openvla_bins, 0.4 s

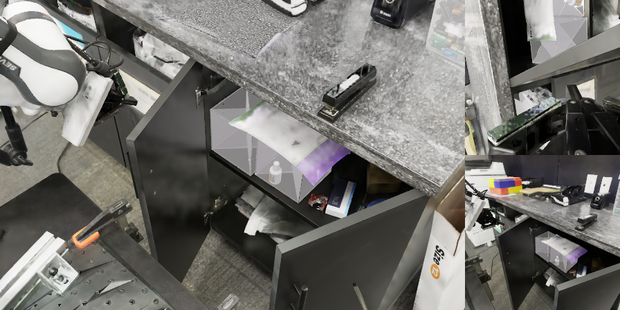R -211 -113 1042, 60 5 80, -47 83 31, 0. Camera 1052, 0 -68 -73

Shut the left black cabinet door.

128 138 139 128 128 128 1
